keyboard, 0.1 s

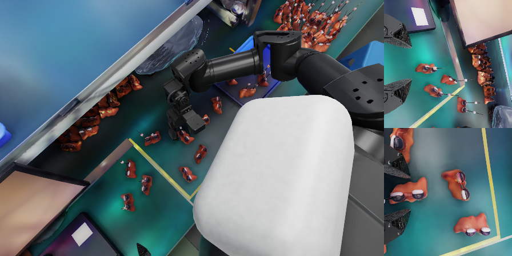R -33 835 198, 7 94 -33, -82 -13 -56, 56. L -187 686 -188, -40 66 63, 88 10 46, 55. Camera 860, 0 96 26, 100 0 0

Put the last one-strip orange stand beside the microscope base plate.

R> x34
